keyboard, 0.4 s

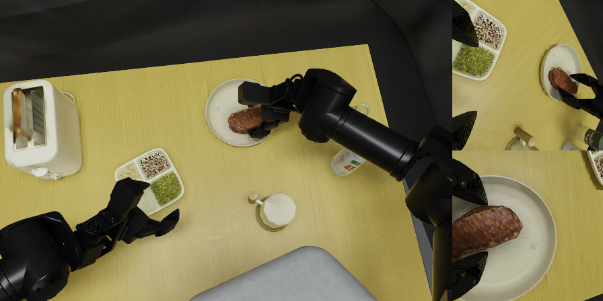R 68 980 363, -41 90 10, 3 -10 99, 70. L -149 884 126, 45 76 47, 76 -5 -64, 91. Camera 1017, 0 96 26, 100 0 0

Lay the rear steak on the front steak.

R> a1 r17
